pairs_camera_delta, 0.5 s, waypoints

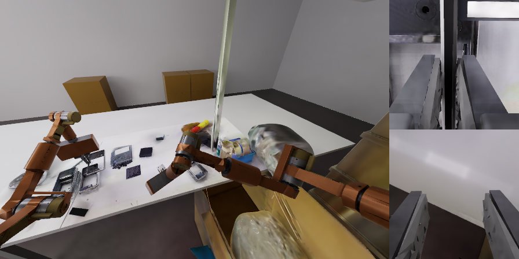R -133 220 549, -36 47 80, 74 -38 56, 22. L -592 178 703, 0 82 57, 86 -29 42, 4. Base. Camera 648, 0 -82 -57

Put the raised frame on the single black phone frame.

R: position x=+0 y=+0 z=+0 rotation rx=+0.0 ry=-0.1 rz=+0.0 grip=-1 | L: position x=-3 y=+6 z=+6 rotation rx=+0.1 ry=-0.1 rz=+0.1 grip=-4 | base forward=+0 left=+0 turn_left=+0.0
